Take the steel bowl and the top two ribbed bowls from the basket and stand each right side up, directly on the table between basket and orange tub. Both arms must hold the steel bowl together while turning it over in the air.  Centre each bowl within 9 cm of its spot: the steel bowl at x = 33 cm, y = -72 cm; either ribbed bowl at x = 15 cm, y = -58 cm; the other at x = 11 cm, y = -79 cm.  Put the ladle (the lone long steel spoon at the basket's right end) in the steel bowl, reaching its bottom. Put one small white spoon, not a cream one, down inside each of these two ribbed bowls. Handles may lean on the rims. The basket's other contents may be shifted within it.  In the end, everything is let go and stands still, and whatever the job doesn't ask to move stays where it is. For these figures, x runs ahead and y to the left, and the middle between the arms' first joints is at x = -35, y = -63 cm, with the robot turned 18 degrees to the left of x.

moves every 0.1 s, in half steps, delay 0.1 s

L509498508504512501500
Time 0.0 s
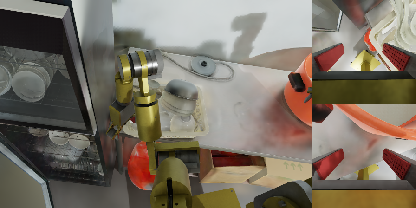C556 R702690387501600500583500444085e723661346 L491689347499600503561498579084e520659308

R493498503 L513496515506524501500
R493498503 L530494531512548502485
R496498501 L544492544520570504485
L550490553522578504478e477518485
L551490561523582507492e464514488
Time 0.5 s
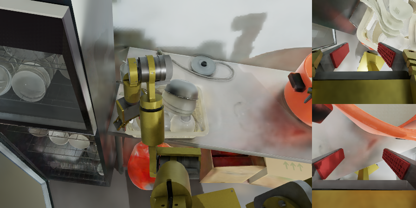C556 R702690387501600500583499444084e723661346 L500687355502599514588492547065e520662306

L550490557523584507485
L553490552522582504489
L554490546524582505482
L556490538524582505491e446506487
L552490537525580507483e441502490
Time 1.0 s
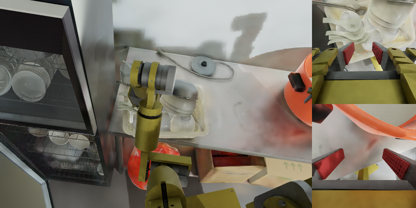C556 R702690387501600500583499444084e723661346 L515684369517594531594494467040e512664303

L545492542526580511490
L541492541530576514489
L538492536532574515500
L532492531537574518500
L527492528541570521500
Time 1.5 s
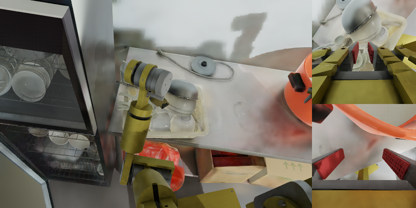C556 R702690387501600500583499444084e723661346 L528680380534585539546522414022e498664300

L523496525543568521500
L521494525547568522500
L520500522541562521500
L520504520537556518500e479502483
L515512517520530510500e500506492
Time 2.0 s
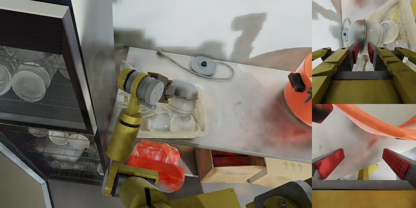C556 R702690387501600500583499444084e723661346 L537677388549573548476564427022e488666293

L511522515504506503500
L506514509
L500508502
L496504499
L496504501
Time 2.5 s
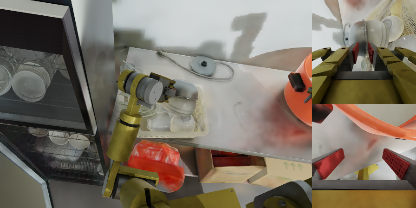C556 R702690387501600500583499444084e723661346 L538679390549573548474565429022e488667292

L498504502
L498504502
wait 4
L503510505
L509518508500498502500
L511520508
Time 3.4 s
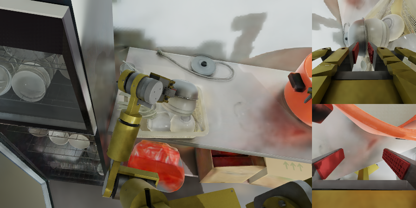C556 R702690387501600500583499444084e723661346 L538681391548573548473565429022e489667292

L510520510
L508518510500498502500
L509514508
L507508506
L504506503
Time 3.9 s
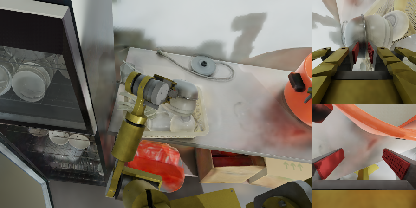C556 R702690387501600500583499444084e723661346 L541685393547574549473564428022e491668292

L503498507507498495500
L504490511514496491500
L504490511517496489500
L504490511517496489500
L506492511519494488500e530534455
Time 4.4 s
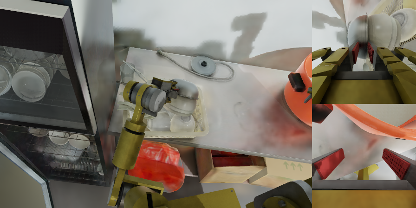C556 R702690387501600500583499444084e723661346 L542684396550566556479572434022e493673286

L508494512521494486500e536538446
L508496512523494486500
L505496513523494486500
L508498512522494484500
L508498512521494486500
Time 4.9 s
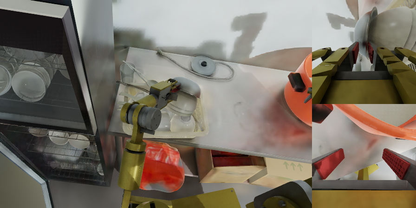C556 R702690387501600500583499444084e723661346 L544681400554545571492587451022e500681273

L505500507514496491500
L503500505507498493500
hold
hold
hold
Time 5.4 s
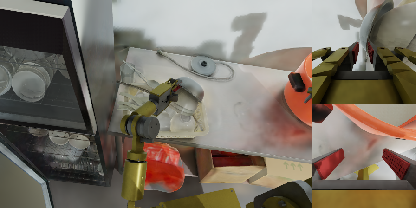C556 R702690387501600500583499444084e723661346 L545680402555533577499592461022e504684266

hold
hold
hold
L501500496497502504500
L501500494494502509500
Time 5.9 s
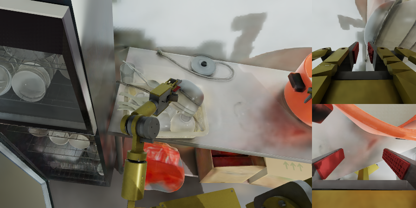C556 R702690387501600500583499444084e723661346 L545680401555534577499592460022e504683267

L502496490488506520500
L507494485482512527500
L507490485479514532500
L505492485477514534500
L507492487479516534500
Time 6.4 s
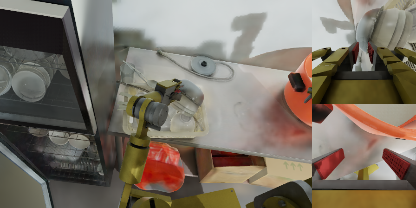C556 R702690387501600500583499444084e723661346 L546681397551557564476581447022e498677281

L511496488479516534500
L513498488478516530500
L512500490478516528500
L507498495486512520500
L506496499492508511500
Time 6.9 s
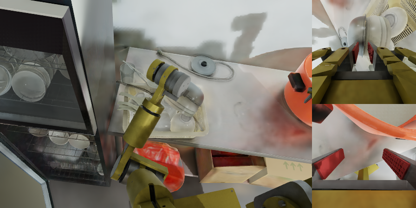C556 R702690387501600500583499444084e723661346 L549681394539581543447558439022e494661302

L502500498497502505500
hold
hold
hold
hold
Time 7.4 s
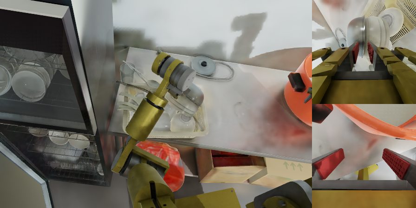C556 R702690387501600500583499444084e723661346 L549681393537584540444555438022e495658306

L504502503497506504500
L509504506494510507500
L509506508497508505500
L509508508499506504500
L505510505
L503508505
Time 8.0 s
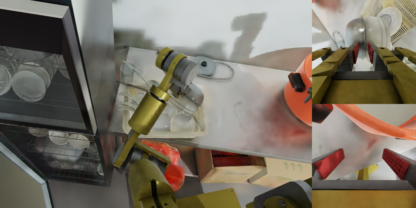C556 R702690387501600500583499444084e723661346 L551683394535586536438550440022e496655309

L507502506503500495500
L509494508508500491500
L508492510513500488500
L510492510515500485500
L513494509516500483500
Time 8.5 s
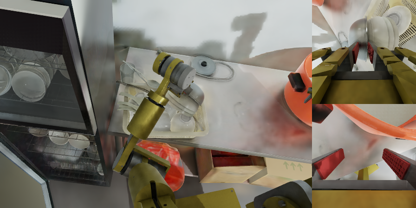C556 R702690387501600500583499444084e723661346 L554683397542581541442559444022e496659305

L512496511518500481500
L512496511520500480500
L512498511521500478500
L512500511519500477500
L512500511519500479500
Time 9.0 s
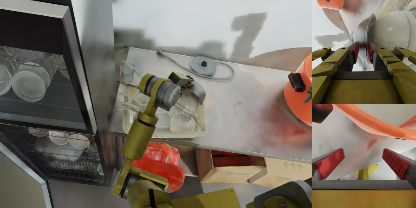C556 R702690387501600500583499444084e723661346 L557681400556562555455578457022e496670293

L509500508513500486500
L505502503508500491500
hold
hold
hold
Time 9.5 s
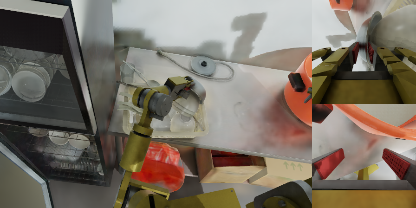C556 R702690387501600500583499444084e723661346 L558681402561552560462585464022e497675284

hold
L498500498503498496500
L496500497505498495500
L495500493513496488500
L492498490520494484500
L494502491518494481500
